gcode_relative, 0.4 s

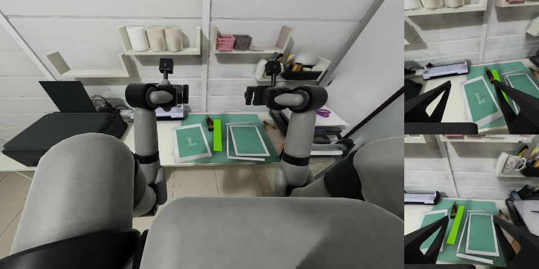R 557 -172 355, 90 8 -42, 9 -100 1, 90. L 557 171 358, 90 -8 -42, -9 -100 0, 89. Base. Camera 64 59 615, 70 -1 -72, 0 -100 1

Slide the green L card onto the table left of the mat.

T1 G91 G1 X0.0 Y0.0 Z0.0 A0.0 B0.0 C0.0 S89.4
M100 (base) 17.6 7.8 0.0
